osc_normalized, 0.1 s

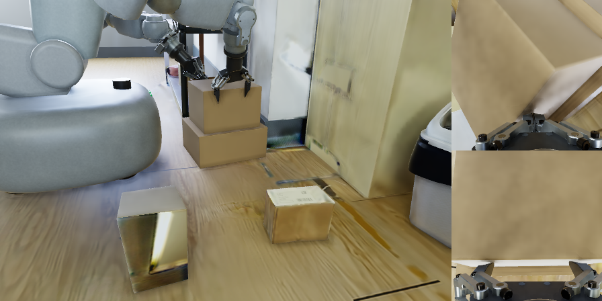R 453 -135 233, 7 38 -92, 98 13 13, 97. L 423 50 240, 63 -36 -68, -50 48 -72, 0. Camera 159 -1120 507, 25 88 -41, 96 -27 1

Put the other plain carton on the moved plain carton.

[0.002, 0.002, -0.014, 0.000, 0.000, 0.000, -1.00, 0.001, 0.000, -0.014, 0.000, 0.000, 0.000, 1.00]
